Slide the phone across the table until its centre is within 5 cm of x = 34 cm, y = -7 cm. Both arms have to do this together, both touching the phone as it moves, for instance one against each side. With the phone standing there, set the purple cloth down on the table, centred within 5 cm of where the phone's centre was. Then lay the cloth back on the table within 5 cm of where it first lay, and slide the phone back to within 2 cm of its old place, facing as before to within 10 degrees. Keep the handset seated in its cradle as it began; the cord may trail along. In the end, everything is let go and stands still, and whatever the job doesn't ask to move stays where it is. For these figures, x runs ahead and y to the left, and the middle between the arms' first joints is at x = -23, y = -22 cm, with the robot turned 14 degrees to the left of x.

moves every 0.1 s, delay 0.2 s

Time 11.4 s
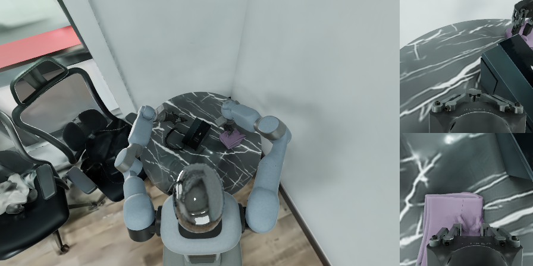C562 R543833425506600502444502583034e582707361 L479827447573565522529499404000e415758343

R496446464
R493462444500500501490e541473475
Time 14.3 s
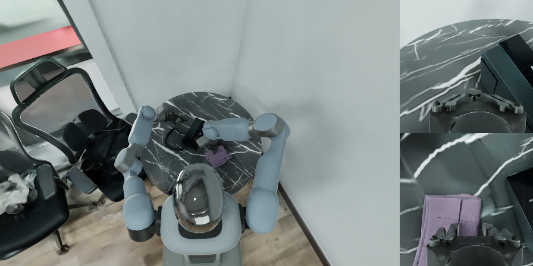C562 R518834395506600502447502585042e577700362 L479827447573565522529499404000e415758343

R498477501
R499492501
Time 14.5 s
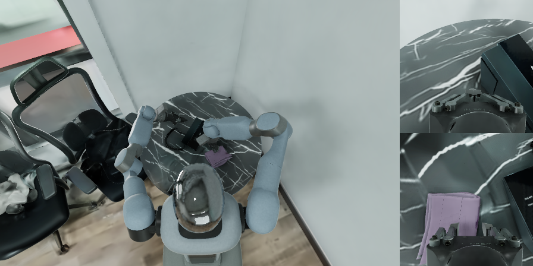C562 R517826395505600502447501584042e578696360 L479827447573565522529499404000e415758343

hold
hold
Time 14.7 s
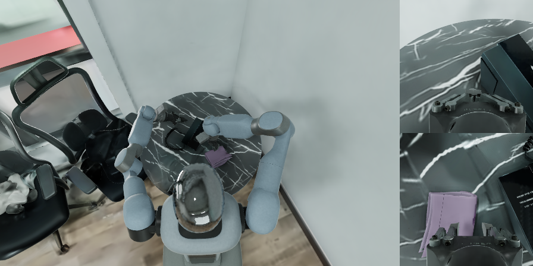C562 R517825395505600502446501584042e578695360 L479827447573565522529499404000e415758343

hold
R503507498500504500500
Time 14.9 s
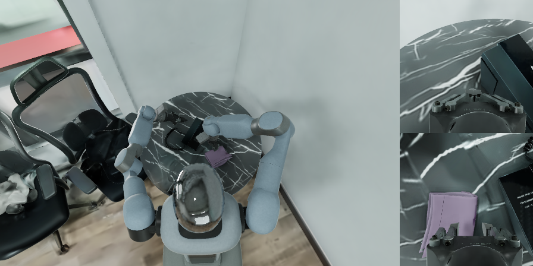C562 R517825395505600502446501584042e578695360 L479827447573565522529499404000e415758343

R507515497500508500500
R505521497499505500500
R501522499
